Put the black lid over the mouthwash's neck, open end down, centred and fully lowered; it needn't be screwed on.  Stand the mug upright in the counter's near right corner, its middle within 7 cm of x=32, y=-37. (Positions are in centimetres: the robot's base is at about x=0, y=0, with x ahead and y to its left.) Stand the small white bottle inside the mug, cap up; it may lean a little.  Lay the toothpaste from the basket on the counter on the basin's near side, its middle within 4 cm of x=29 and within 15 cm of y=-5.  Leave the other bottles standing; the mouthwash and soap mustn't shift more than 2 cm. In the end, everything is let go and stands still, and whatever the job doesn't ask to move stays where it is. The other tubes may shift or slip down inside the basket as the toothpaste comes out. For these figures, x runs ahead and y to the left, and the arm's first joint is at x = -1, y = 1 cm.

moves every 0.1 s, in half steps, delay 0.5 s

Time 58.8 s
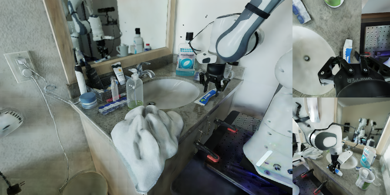C530 R583592413508599509566501425056e613447331

R482410506511500485500
R487432505507500488500
R488460504504500491500
R488478502500500494500
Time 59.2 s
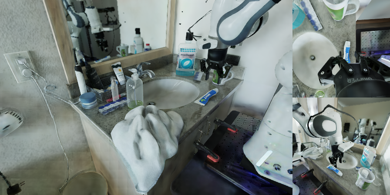C530 R583574416514598515566502425056e619449316

R487488499
R487492499
R487492499
R487492499
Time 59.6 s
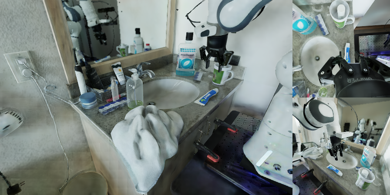C530 R581561417519595523566504425056e622453306

R489494500
R491498501
R493502501
R496504500
